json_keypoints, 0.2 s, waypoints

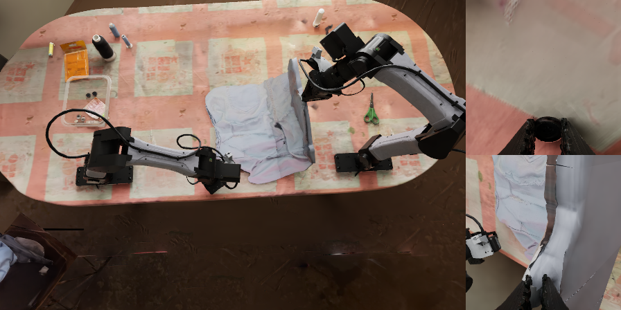R 158 -221 237, -9 52 -85, 12 -84 -52, 9. L -40 82 13, -1 1 -100, -83 -55 0, 19. Camera -209 4 1010, 25 0 -97, -5 -100 -1
{"right": {"points": [168.1, -282.8, 338.9, 155.9, -208.6, 244.3, 159.3, -233.0, 229.1]}, "left": {"points": [-39.4, 80.4, 133.1, -56.3, 70.9, 13.1, -24.0, 92.4, 13.1]}}

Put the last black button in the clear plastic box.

{"right": {"points": [168.3, -282.6, 339.0, 156.7, -212.1, 242.1, 159.0, -229.0, 231.6]}, "left": {"points": [-31.1, 98.3, 163.2, -44.2, 84.2, 43.6, -19.3, 106.1, 42.9]}}
